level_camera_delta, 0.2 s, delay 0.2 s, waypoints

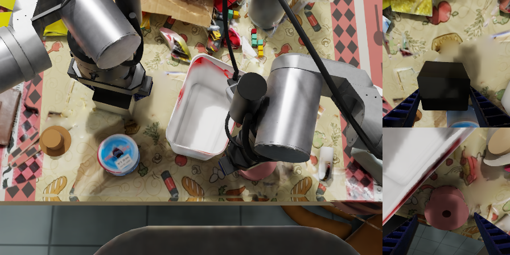R 149 803 134, -1 100 0, 91 0 42, 92. L -111 817 257, 0 100 0, 97 0 -23, 77. Camera 858, 4 97 23, 100 -4 0

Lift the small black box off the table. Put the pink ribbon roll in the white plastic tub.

R503516499499500500445 L500500500500500500451
